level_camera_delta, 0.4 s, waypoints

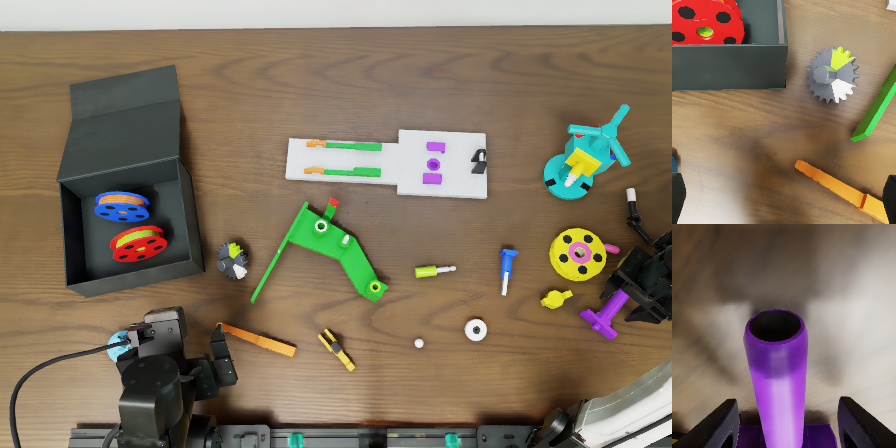R 433 894 174, -21 96 -20, 69 1 -72, 46. L -220 786 108, -8 66 75, 99 -5 15, 92. Camera 915, -2 94 33, 100 2 0

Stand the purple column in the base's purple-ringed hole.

R496504501500498501499 L500500500
